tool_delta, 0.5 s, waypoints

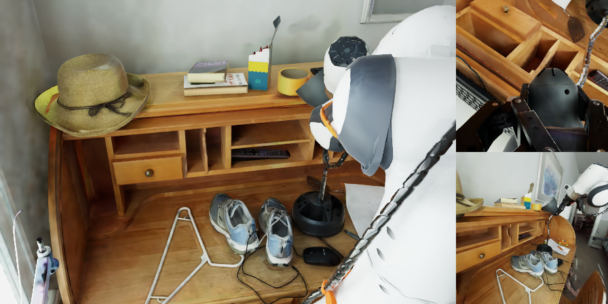R 301 490 964, 24 70 67, -80 53 -27, 53. Camera 908, 0 54 84, 100 0 0

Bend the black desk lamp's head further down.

R500496502501502500459
